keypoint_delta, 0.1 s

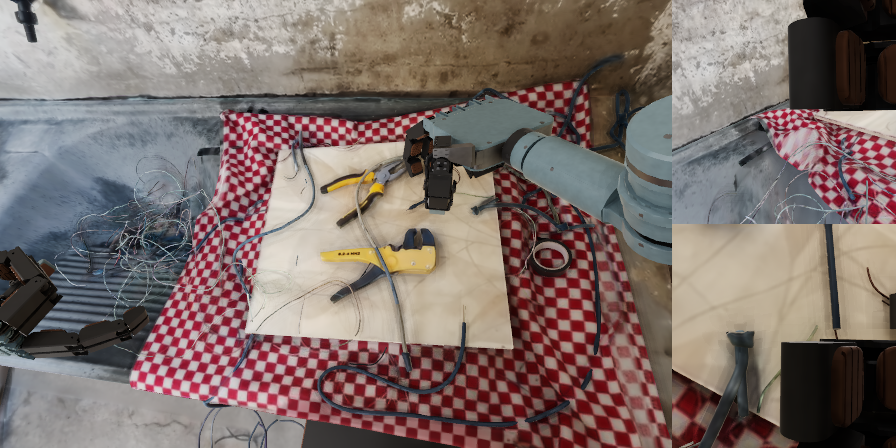R 71 465 262, -12 90 -42, 1 -43 -90, 72, tips -76 -63 116, -94 -152 119, -65 -152 116, -14 -82 62, 5 -92 53. L -421 399 138, 12 35 93, 99 2 -14, 147, tips -81 47 121, -118 210 87, -92 222 82, -12 82 61, 8 92 53. Camera 604, -14 90 42, 99 16 0

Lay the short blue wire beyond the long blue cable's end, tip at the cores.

R500500500500503507500497493t500500500i500500500m500500500l500500500 Ll500500500
